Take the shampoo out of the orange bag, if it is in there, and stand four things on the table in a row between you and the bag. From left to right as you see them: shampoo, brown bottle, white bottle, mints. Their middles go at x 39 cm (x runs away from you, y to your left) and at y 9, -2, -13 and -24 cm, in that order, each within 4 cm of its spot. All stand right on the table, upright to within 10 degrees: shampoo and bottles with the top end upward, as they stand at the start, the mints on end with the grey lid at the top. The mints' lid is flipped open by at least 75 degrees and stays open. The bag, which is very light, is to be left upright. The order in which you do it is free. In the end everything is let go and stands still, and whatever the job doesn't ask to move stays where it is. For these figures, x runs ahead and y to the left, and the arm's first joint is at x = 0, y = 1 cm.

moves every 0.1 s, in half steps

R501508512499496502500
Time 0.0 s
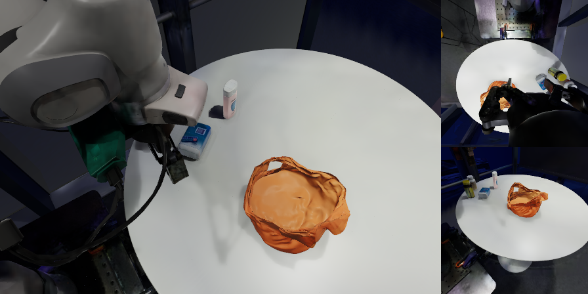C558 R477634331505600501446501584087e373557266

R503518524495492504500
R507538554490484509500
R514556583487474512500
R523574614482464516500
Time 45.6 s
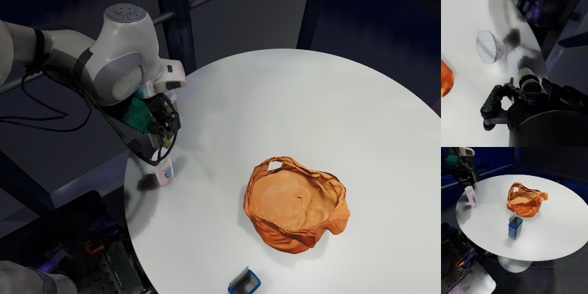C558 R461680380500600500415500552078e404553295

R500496500
hold
hold
hold
hold
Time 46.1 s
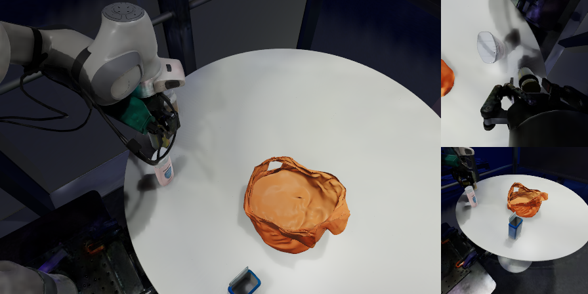C558 R461679380501600500414500552078e403553294

R500500500501500502460
R500500500501500502460
R500500500501500502460
R500500500501500502460
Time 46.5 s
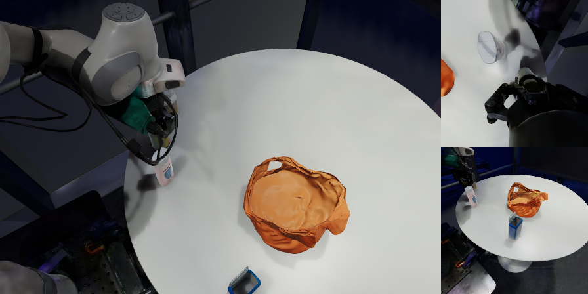C558 R461679379501600500415500552053e403553294

R500500500501500502460
R500502500501500502460
R498500501501500502460
R498500501500500500460
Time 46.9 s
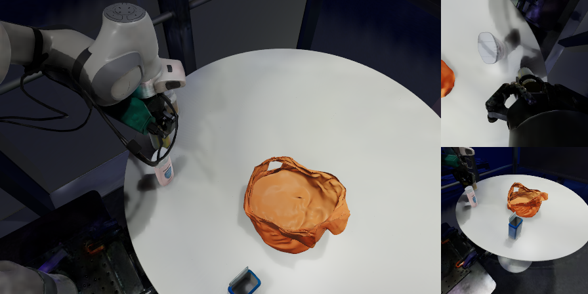C558 R461679379500600500415500552051e403553294

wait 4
R500484500
R500468500
R500424500
R500384500
R505342494500502500490
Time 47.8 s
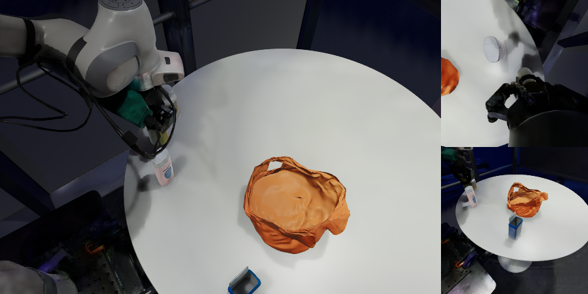C558 R460671380500600500415500553051e400553291

R507318488
R521324450500504500490
R537342419
R554394378501504502490
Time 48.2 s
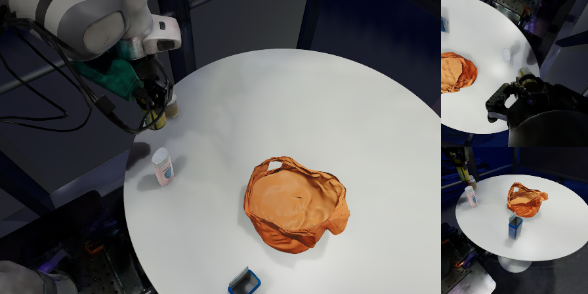C558 R463647373501600500416501555051e392552281

R565438352
R572482338
R571510329498500501490
R566544333498500499490
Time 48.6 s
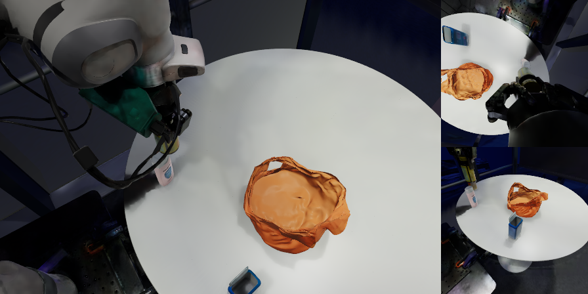C558 R474643351499600501418498557051e386553273

R560568341497500497490
R549602375499500496490
R539628405
R526634445498498494490
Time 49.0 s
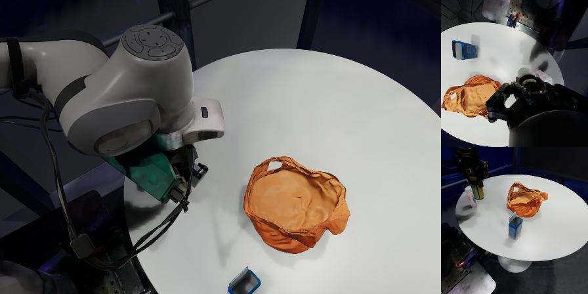C558 R480658333498600502420497559051e385554271

R518630470496498495490
R515604485496498495490
R517582493
R519556494
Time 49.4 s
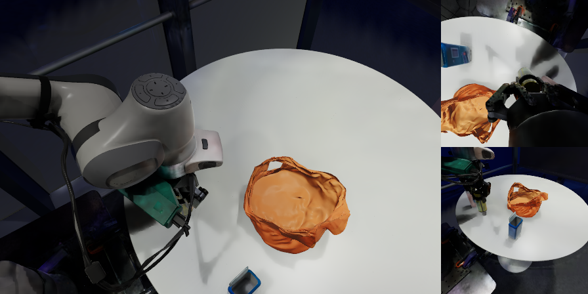C558 R479674331498600501420498560051e390553274

R519540494
R519530494
R517524495
R517516495
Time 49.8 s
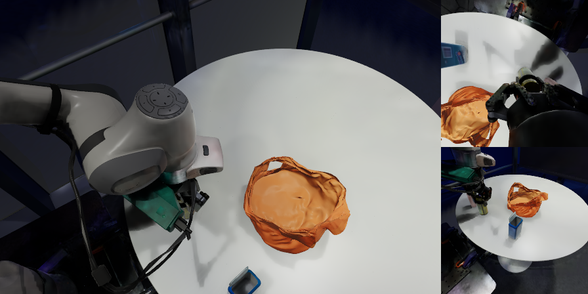C558 R480678331499600501420498560051e393552276

R517510495
R517506495
R515502496
R515502496
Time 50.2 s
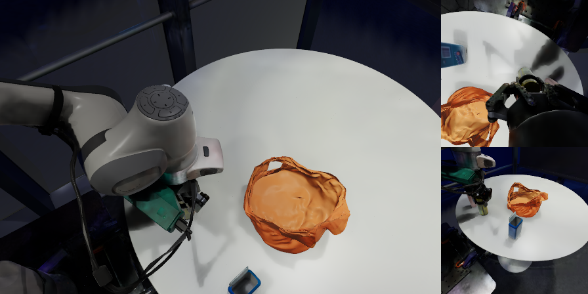C558 R480679331499600501420498560051e394552277

R515502494
R513502494
R510502497
R504502501
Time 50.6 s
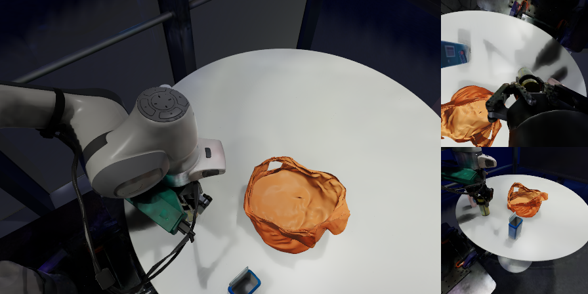C558 R482679330500600500419500559051e394552277

R501502504
R499502504
R499502504
R499502504
